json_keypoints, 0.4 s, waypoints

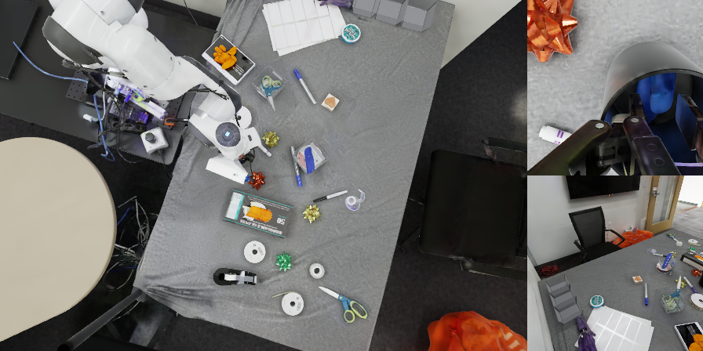R 437 -185 81, 0 1 -100, -99 11 0, 30. Camera 601 -371 1312, -4 12 -99, 96 30 0
{"arm": {"points": [436.8, -186.0, 201.3, 462.0, -188.1, 81.4, 412.2, -182.6, 81.3]}}

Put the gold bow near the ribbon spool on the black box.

{"arm": {"points": [454.5, -166.9, 257.8, 478.5, -170.9, 137.7, 429.4, -162.1, 137.9]}}
